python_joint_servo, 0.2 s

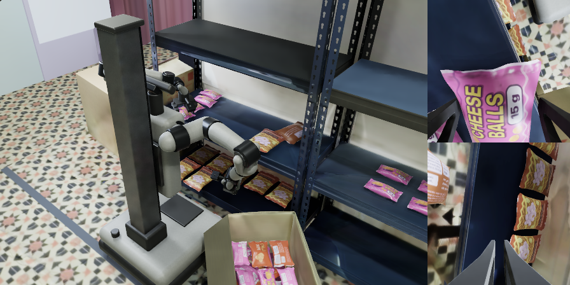R joints -2 101 -59 -141 -30 14 5, 250 -210 365, 52 37 -77, 78 17 60, 9. L joints -69 81 -68 -139 -8 23 -75, 338 189 584, 4 1 -100, -91 42 -4, 77. Camera -892 -1052 1592, 63 53 -56, 65 -76 0
right.servo_j([-0.027, 1.771, -1.035, -2.454, -0.529, 0.244, 0.095])
right.gripper.move(0.009)
left.servo_j([-1.212, 1.416, -1.189, -2.423, -0.145, 0.409, -1.309])
left.gripper.move(0.077)

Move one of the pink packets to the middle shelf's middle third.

right.gripper.move(0.008)
left.servo_j([-1.232, 1.403, -1.216, -2.396, -0.136, 0.397, -1.289])
left.gripper.move(0.062)
